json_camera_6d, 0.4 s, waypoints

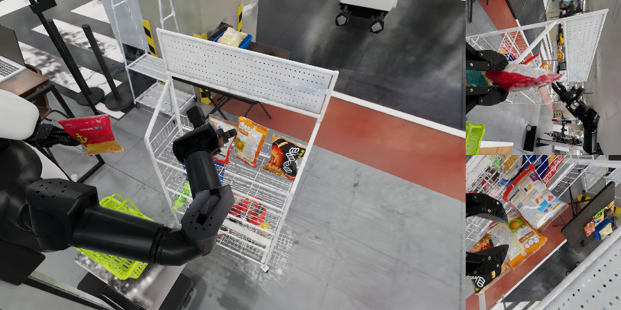R -18 -75 1033, 33 -16 93, 83 -43 -37, 43. L -597 -70 1033, 98 4 19, 8 81 -59, 16. Camera 1043, 0 -62 -79
{"right": {"position": [-0.018, -0.075, 1.033], "rotation": [-0.457, -0.889, 0.009, 0.826, -0.428, -0.367], "gripper": 0.043}, "left": {"position": [-0.597, -0.070, 1.033], "rotation": [0.178, -0.591, -0.787, 0.076, 0.805, -0.588], "gripper": 0.016}}

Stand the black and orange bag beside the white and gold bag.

{"right": {"position": [0.025, -0.050, 1.026], "rotation": [-0.220, -0.967, -0.132, 0.884, -0.140, -0.447], "gripper": 0.023}, "left": {"position": [-0.597, -0.070, 1.033], "rotation": [0.178, -0.592, -0.786, 0.078, 0.805, -0.589], "gripper": 0.000}}
